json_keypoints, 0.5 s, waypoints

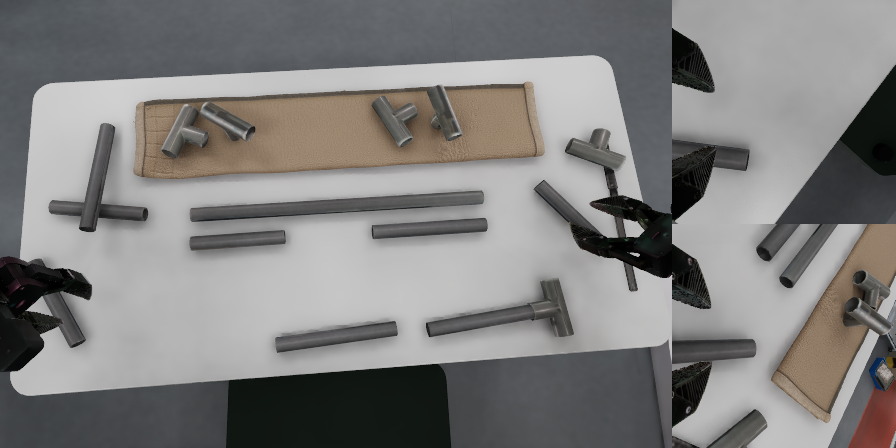R 502 -422 77, 53 41 -74, 65 -76 5, 51. L 353 451 79, -12 -13 -98, -69 72 -2, 52. Camera 318 39 842, 22 -3 -97, -2 -100 3
{"right": {"points": [438.2, -471.6, 166.2, 478.4, -395.6, 75.2, 524.8, -449.3, 78.6]}, "left": {"points": [367.0, 467.2, 196.9, 328.1, 477.4, 78.2, 378.0, 425.1, 79.3]}}

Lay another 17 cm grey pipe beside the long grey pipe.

{"right": {"points": [414.7, -533.1, 165.4, 448.2, -454.5, 73.7, 496.4, -508.2, 73.7]}, "left": {"points": [347.7, 506.0, 200.7, 312.5, 526.2, 82.0, 355.2, 466.9, 81.7]}}
